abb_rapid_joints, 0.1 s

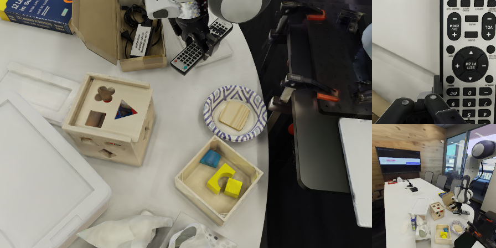R joints 1 40 -9 -139 -13 172 -48, 403 -72 63, -13 -12 -98, -80 59 3, 51. Camera 392 456 680, 4 -45 -89, -100 -8 0
MoveAbsJ [1.5,40.5,-9.2,-139.2,-13.1,172.2,-47.8], vmax, fine, tool0;
g_MoveTo 50.8;

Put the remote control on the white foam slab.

MoveAbsJ [-1.8,40.8,-14.7,-139.7,-29.8,178.3,-69.0], vmax, fine, tool0;
g_MoveTo 29.9;
